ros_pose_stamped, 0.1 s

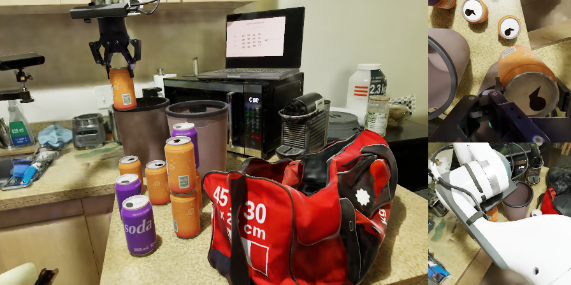R 464 307 361, 0 -1 -100, -69 72 -1, 58. Camera 95 -487 438, 63 70 -33, 73 -68 -5
pose: {position: {x: 0.4643, y: 0.3067, z: 0.3608}, orientation: {x: 0.373, y: -0.928, z: 0.006, w: 0.001}}
gripper: {position: 0.0578}

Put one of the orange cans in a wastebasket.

pose: {position: {x: 0.4936, y: 0.3345, z: 0.3796}, orientation: {x: 0.374, y: -0.928, z: 0.008, w: 0.002}}
gripper: {position: 0.0391}
